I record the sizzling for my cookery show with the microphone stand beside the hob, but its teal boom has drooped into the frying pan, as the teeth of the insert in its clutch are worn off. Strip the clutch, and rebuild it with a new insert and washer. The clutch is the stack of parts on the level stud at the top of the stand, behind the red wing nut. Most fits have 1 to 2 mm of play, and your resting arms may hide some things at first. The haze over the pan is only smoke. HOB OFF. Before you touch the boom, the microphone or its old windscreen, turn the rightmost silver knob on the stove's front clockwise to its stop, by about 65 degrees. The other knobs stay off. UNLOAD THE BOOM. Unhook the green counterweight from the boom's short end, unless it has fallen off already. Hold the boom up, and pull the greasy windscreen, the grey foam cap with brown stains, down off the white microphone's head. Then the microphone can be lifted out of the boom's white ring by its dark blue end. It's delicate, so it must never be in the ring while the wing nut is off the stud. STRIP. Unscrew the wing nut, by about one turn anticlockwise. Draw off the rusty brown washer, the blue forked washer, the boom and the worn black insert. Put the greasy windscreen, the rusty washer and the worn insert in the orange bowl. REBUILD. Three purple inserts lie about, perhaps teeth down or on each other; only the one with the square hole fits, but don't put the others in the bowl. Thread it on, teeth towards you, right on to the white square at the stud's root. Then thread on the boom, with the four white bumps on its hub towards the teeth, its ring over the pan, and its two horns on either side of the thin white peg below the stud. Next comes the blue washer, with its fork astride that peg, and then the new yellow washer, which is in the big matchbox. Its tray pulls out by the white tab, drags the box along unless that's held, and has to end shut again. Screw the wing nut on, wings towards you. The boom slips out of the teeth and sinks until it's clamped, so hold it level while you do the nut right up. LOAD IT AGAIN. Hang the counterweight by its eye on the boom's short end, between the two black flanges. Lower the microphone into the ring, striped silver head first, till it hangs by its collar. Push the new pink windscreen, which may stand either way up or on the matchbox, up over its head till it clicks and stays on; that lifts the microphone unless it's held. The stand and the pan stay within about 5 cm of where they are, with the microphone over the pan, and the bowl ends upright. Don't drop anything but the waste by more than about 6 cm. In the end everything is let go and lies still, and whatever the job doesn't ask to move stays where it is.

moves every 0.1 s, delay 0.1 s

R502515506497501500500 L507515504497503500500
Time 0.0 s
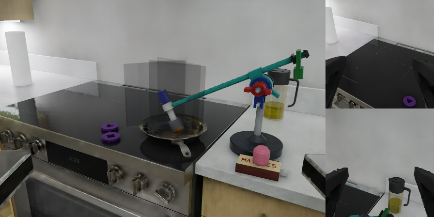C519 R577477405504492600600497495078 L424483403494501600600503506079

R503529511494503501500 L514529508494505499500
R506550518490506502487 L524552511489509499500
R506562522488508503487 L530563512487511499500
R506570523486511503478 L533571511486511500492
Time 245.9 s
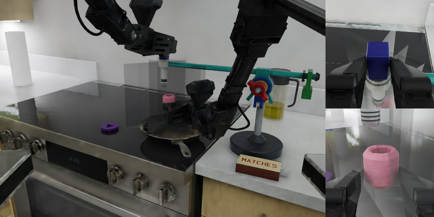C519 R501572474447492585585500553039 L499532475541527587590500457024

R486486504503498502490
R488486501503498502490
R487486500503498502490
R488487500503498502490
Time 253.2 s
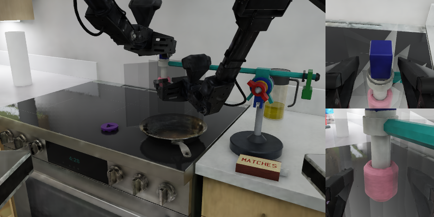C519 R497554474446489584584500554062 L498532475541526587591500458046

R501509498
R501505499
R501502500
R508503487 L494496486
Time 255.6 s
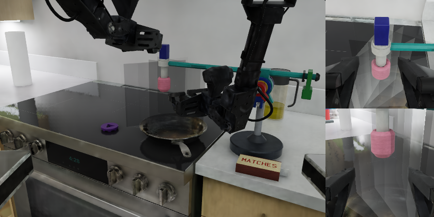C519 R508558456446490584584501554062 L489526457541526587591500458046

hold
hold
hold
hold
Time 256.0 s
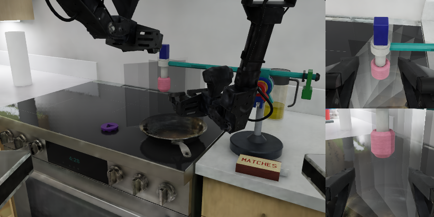C519 R508558456446490584584501554062 L489526457541526587591500458046

hold
hold
hold
hold
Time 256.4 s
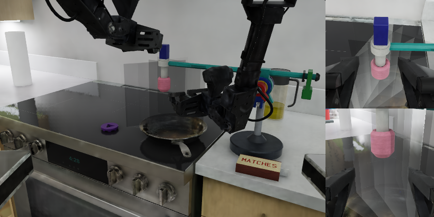C519 R508558456446490584584501554062 L490526457541526587591500458046

hold
hold
hold
hold
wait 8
done
